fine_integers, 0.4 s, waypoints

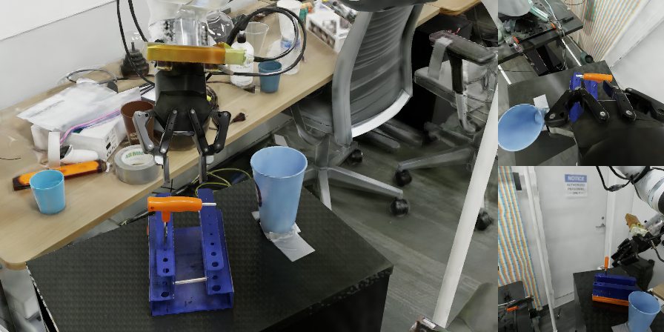R 564 24 187, -51 47 -72, 57 81 13, 48. Camera 1 507 727, 55 -60 -58, -74 -67 0
56352,2416,18730,-6630,-23246,-4396,4838

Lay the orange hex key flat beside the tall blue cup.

59485,3526,17526,-7369,-21791,-4488,4860
